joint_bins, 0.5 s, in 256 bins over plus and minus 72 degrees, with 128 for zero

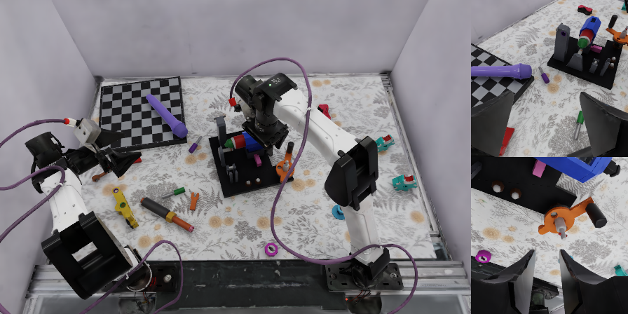R joints 39 122 123 -83 5 -3, 325 -66 169, 16 1 -99, 66 -75 10, 28. L joints 36 72 50 -27 83 48, 300 323 236, 65 -75 -9, -75 -66 1, 80. Camera -181 24 963, 51 2 -86, 0 -100 -2

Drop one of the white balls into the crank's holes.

138 133 114 140 125 87 74 128 128 128 128 128 128 220
